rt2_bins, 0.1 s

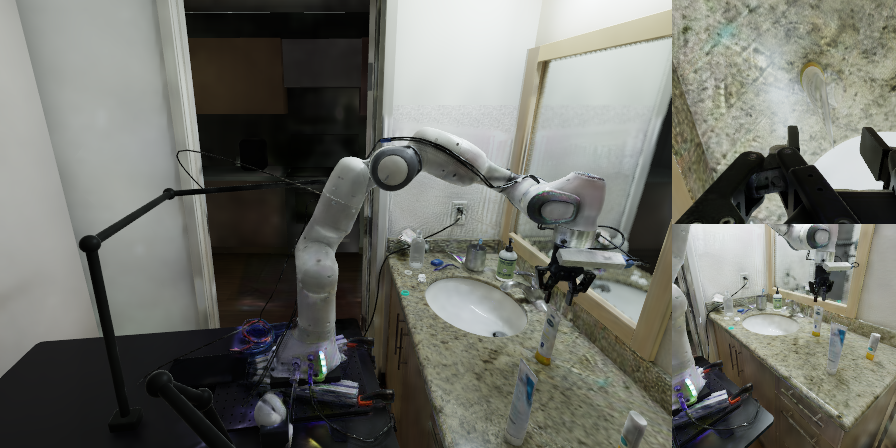R 652 -140 197, 0 0 -100, -94 33 0, 50. Camera -60 -880 704, 13 94 -33, 99 -13 0

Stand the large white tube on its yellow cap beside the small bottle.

0 127 128 119 128 128 140 112
